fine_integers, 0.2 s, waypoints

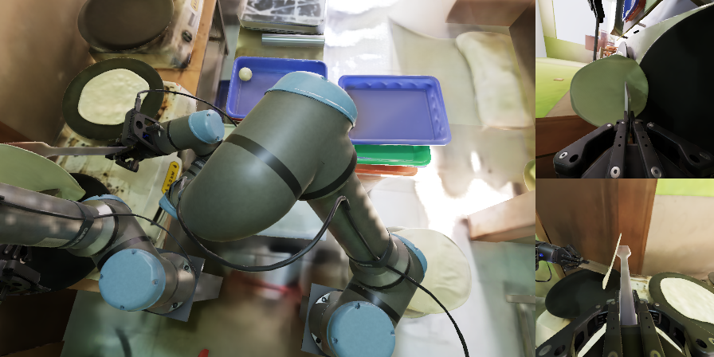R 284 432 284, -20 91 -37, 97 23 4, 26. L 59 620 228, 89 28 -36, -31 -21 -93, 6. Camera 44 -53 965, 34 9 -93, 21 -98 -2
28435,43161,28425,-12603,-16307,-8998,2554,5851,61982,22829,-17208,11195,-8929,573

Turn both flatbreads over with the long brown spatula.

28239,43118,28625,-12450,-16279,-8976,52,6076,61933,23193,-17195,11086,-9076,0
